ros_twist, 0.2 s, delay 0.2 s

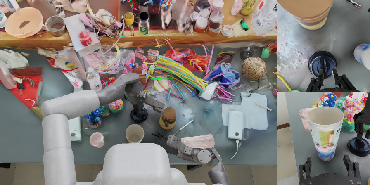R 243 -49 102, 33 89 -33, 94 -35 0, 72. L 396 1 74, -15 -17 -97, -94 32 9, 22. Camera 21 5 1315, 36 0 -93, 1 -100 0

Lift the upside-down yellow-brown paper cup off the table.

right_twist: {linear: {x: 0.000, y: 0.000, z: 0.000}, angular: {x: -0.01, y: 0.01, z: 0.01}}
right_gripper: {position: 0.072}
left_twist: {linear: {x: 0.000, y: 0.000, z: 0.000}, angular: {x: 0.00, y: 0.00, z: 0.00}}
left_gripper: {position: 0.022}
